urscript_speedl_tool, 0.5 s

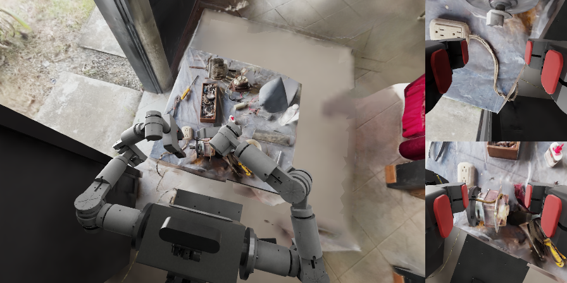R -8 1073 389, -18 94 30, 98 15 13, 106. L -193 1179 349, 11 99 0, 9 -1 -100, 106. Camera 1303, 0 95 30, 100 0 0

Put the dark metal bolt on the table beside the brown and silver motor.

speedl(in_tool([0.000, 0.000, 0.000, 0.00, 0.00, 0.00]), a=5) # right
rq_move(1) # right
speedl(in_tool([-0.041, -0.007, -0.042, 0.00, 0.00, 0.00]), a=5) # left
rq_move(0) # left
